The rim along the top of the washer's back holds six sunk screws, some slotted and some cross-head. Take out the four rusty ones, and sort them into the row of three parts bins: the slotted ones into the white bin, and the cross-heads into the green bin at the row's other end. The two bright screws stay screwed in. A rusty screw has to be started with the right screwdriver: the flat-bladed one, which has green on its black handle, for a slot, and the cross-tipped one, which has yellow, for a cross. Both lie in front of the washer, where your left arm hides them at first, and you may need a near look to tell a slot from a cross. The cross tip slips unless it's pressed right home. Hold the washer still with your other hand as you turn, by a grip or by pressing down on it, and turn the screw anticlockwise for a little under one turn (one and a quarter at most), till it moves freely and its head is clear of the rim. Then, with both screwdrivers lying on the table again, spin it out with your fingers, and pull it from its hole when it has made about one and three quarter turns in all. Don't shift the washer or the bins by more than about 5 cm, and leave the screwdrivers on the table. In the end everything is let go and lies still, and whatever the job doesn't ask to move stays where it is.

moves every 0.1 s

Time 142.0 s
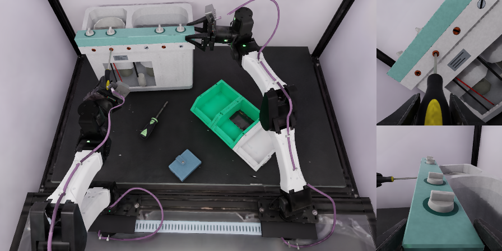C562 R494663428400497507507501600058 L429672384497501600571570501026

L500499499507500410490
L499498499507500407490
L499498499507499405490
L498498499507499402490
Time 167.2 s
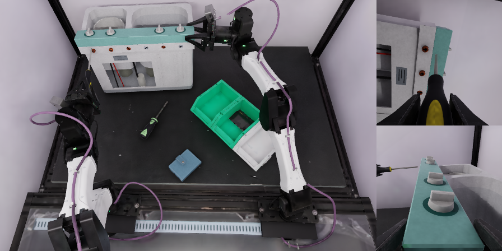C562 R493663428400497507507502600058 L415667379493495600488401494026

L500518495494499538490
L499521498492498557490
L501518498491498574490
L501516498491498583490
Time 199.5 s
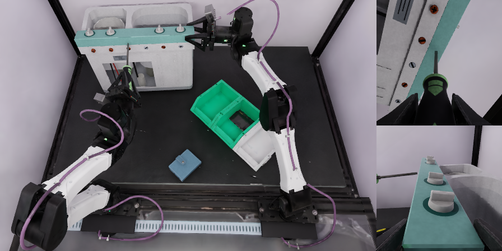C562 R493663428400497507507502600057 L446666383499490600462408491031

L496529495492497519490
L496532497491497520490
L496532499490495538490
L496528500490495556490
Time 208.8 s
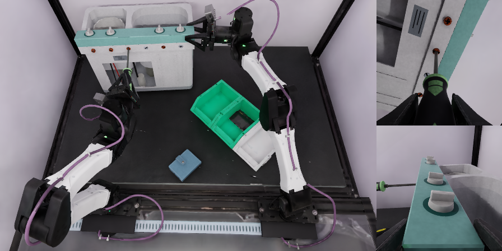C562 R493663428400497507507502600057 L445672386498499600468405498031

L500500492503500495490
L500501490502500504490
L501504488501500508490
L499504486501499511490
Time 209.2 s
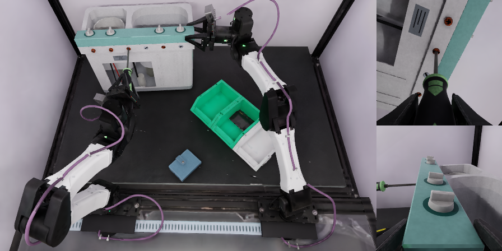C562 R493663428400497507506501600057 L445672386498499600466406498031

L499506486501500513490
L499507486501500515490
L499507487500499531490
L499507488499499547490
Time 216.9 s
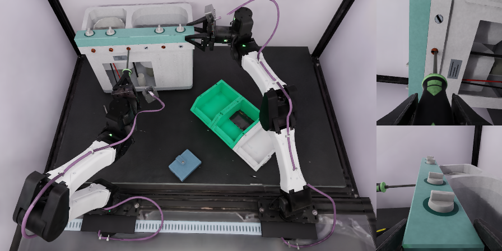C562 R493663428400497507507502600057 L445672386488502599512599499031

L500498502
L500499502
L500499502
L500499502
L500499502
L500499502
L500498502
L500499502
L500498502
L500498502
L500499502
L499499502501501496490
L497499502501502491490
L497499502502502470490
L497500502504502450490
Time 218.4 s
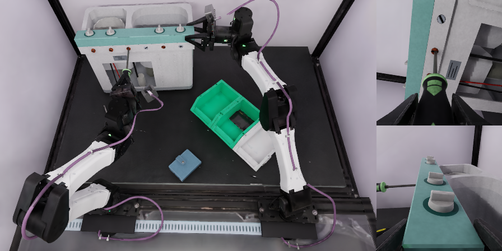C562 R493663428400497507507502600057 L445672386489503599524597500031

L498500502504502434490
L499500502505501425490
L499499502505501418490
L499499502505501413490
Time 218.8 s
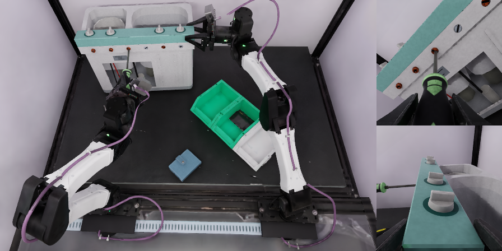C562 R493663428400497507507502600057 L445673386492505600575566503031

L499499502505502412490
L499499501505502411490
L499499502505501411490
L498499502504501413490
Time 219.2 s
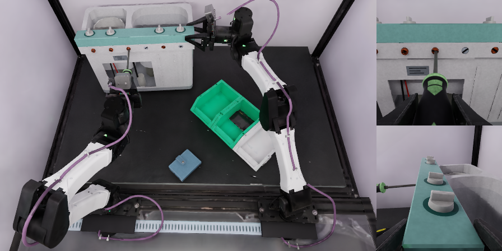C562 R493663428400497507507502600057 L445673386496505600600493504031

L498500502504501415490
L498500502505502416490
L498501502505501416490
L497502502505501417490
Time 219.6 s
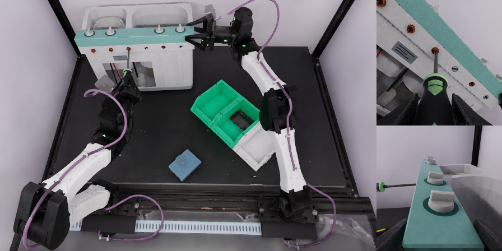C562 R493663428400497507507502600057 L445672386499503600566425503031

L497502501506501417490
L497502501506501416490
L497501501507501416490
L497501500507501417490
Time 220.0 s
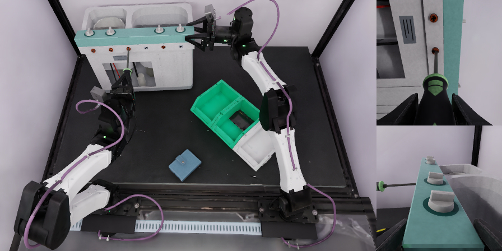C562 R493663428400497507507502600057 L445672386499499600496400499031

L497501501506500438490
L497501501504500460490
L498501501503500479490
L499501501503500489490
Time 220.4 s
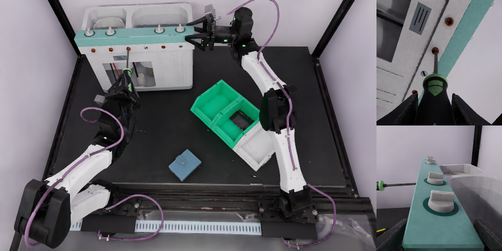C562 R493663428400497507507502600057 L445672386498498600459409497031

L499501501502500493490
L499501501502500496490
L499501501502500497490
L499502501502500498490
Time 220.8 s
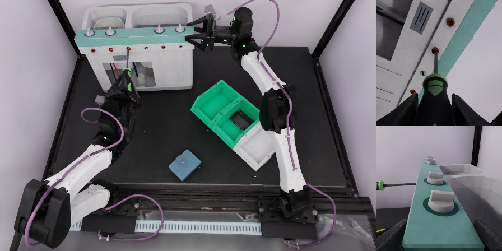C562 R493663428400497507507502600057 L445672386498498600455411497031

L499502501502500498490
L499502501
L499501501502500498490
L499501501
L499501501
L500502495501499506490
L502503490501499515490
L503504486500499518490
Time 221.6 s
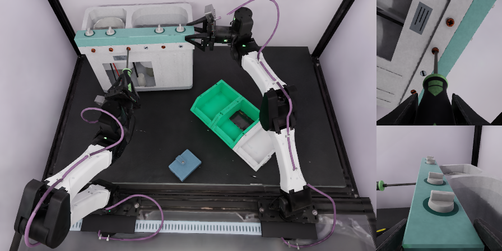C562 R493663428400497507507502600057 L445671385498497600458409496031

L501506482500499520490
L501508484498500520490
L500515488496499521490
L500520494493498538490
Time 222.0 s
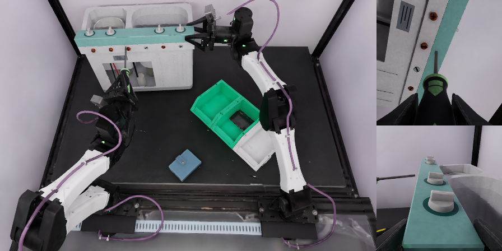C562 R493663428400497507507502600057 L445668382498493600471405493031

L502522496492498556490
L502520496492498570490
L501516496493498577490
L502513496493498580490
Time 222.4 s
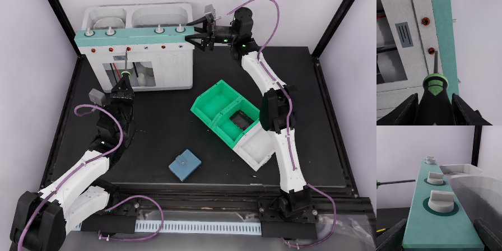C562 R493663428400497507507502600057 L444671381498499600526404499031

L502511497493499582490
L502508497493499583490
L501504498494499583490
L501501498496499583490
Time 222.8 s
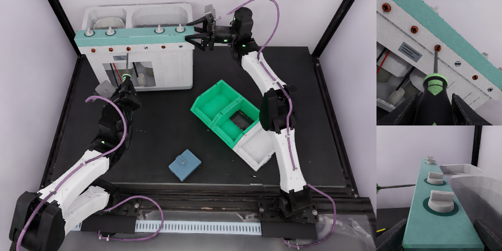C562 R493663428400497507507502600057 L445673381497504600584446505031

L501500498496499583490
L515502499496499569490
L530502501497499555490
L529502502498499537490
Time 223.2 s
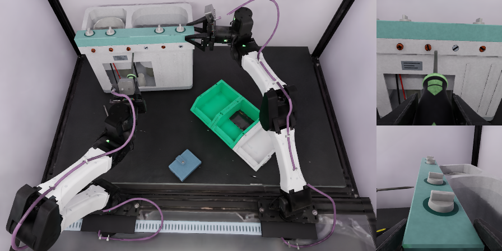C562 R493663428400497507507502600057 L451673381497506600600504502031

L529500502500497530490
L527497502502495527490
L521489501504495519490
L528490501504497519490
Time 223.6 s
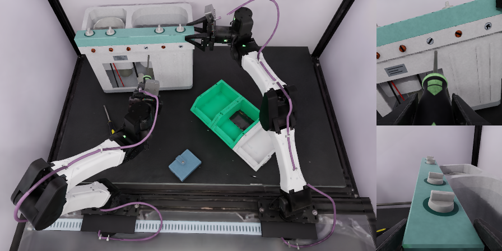C562 R493663428400497507507502600057 L462676382497508600596528501031

L523491501503496518490
L523493502503496517490
L524495501502497516490
L518495501502497514490
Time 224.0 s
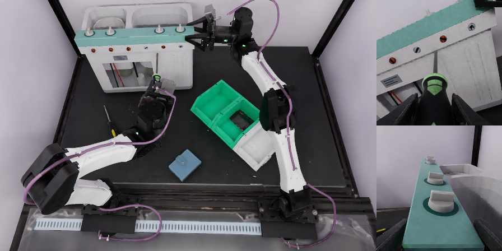C562 R493663428400497507507502600057 L470675384494506600590543502031

L514495501502497512490
L512495500502498511490
L510496500502498509490
L509498499501499508490
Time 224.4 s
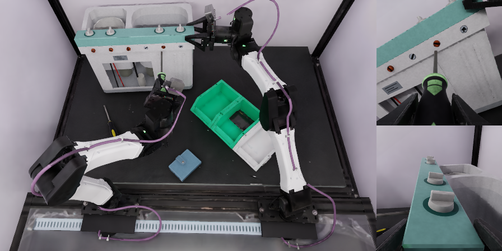C562 R493663428400497507507502600057 L474674384493505600586551504031

L507498499501499506490
L504498501501499505490
L502498504501499504490
L502498506501500503490
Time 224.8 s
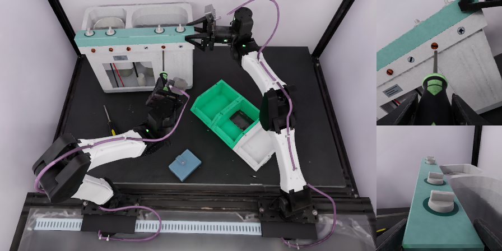C562 R493663428400497507507502600057 L476674385492505600585553504031

L501499505
L501499502
hold
hold
